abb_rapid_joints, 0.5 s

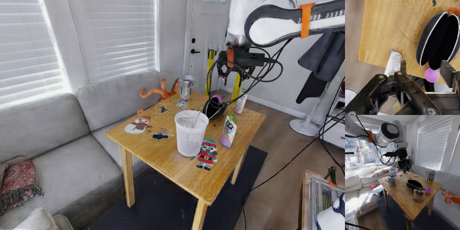R joints -21 -10 15 -112 -14 105 73, 513 -110 194, 2 -28 -96, 97 25 -5, 52. Camera 348 604 468, 46 -71 -53, -83 -55 2
MoveAbsJ [-21.0,-10.2,15.1,-112.2,-14.3,104.9,73.5], vmax, fine, tool0;
g_MoveTo 52.5;

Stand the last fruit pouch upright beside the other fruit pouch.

MoveAbsJ [-24.3,-9.1,7.0,-112.6,-7.4,107.6,55.6], vmax, fine, tool0;
g_MoveTo 52.4;
